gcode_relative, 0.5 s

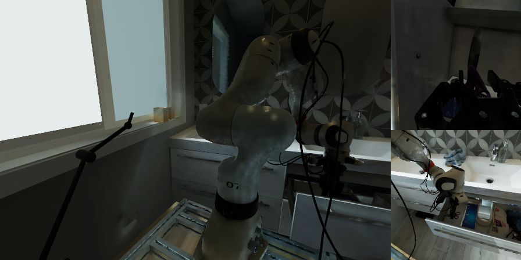R 423 -273 -143, -30 6 -95, 91 30 -27, 45. Camera -429 -132 324, 83 52 -23, 53 -85 -1

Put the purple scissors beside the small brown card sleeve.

G91 G1 X17.4 Y13.0 Z67.7 A0.2 B-0.7 C-1.0 S5.5
